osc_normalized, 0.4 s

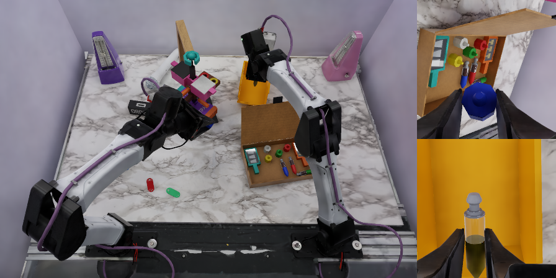R 559 -123 116, 68 -17 -72, -22 -98 2, 13. L 300 55 204, 62 -53 -57, 33 -49 81, 23. Camera -175 60 936, 50 -1 -87, 0 -100 1

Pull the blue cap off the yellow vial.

[-0.095, 0.034, -0.142, 0.003, 0.006, 0.016, 1.00, 0.000, 0.000, 0.000, 0.000, 0.000, 0.000, 0.75]
